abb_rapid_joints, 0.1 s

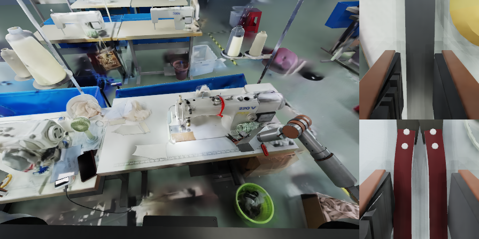R joints -86 53 83 -115 45 82 -6, 558 -315 30, 35 30 -89, 65 -76 -1, 24. L joints -12 -38 51 -119 -49 61 -103, 298 800 14, 2 19 -98, 99 -15 0, 13. Torso joints 547. Base. Head 0 50. Camera 156 4 716, 63 1 -78, 1 -100 0
T_ROB_R: MoveAbsJ [-85.8,52.5,83.4,-115.4,45.3,81.8,-5.8], vmax, fine, tool0;
T_ROB_R: g_MoveTo 24.0;
T_ROB_L: MoveAbsJ [-11.9,-37.7,51.3,-119.2,-49.1,60.5,-102.6], vmax, fine, tool0;
T_ROB_L: g_MoveTo 12.7;
Set_torso [547.2];
Set_base [0.0,0.0,0.0];
Set_head [0.0,50.0];

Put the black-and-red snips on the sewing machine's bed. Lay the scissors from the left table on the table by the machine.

T_ROB_R: MoveAbsJ [-85.1,51.9,83.9,-116.6,46.2,83.2,-5.3], vmax, fine, tool0;
T_ROB_R: g_MoveTo 0.0;
T_ROB_L: MoveAbsJ [-10.9,-37.7,48.5,-120.0,-50.9,62.0,-101.6], vmax, fine, tool0;
T_ROB_L: g_MoveTo 0.0;
